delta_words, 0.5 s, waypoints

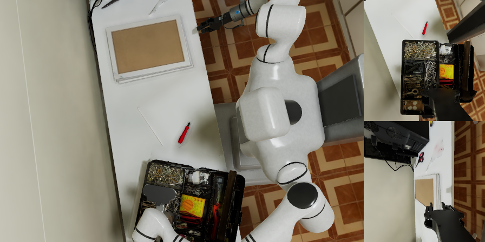R 86 1211 580, -83 53 -18, 52 85 11, 36. L -37 1121 -160, 14 99 -3, 98 -14 -16, 13. Camera 1301, 0 99 15, 100 0 0

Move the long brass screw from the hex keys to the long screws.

R right 0 tipaway 0 open 1 L right 2 down 10 away 7 tipaway 0 close 2
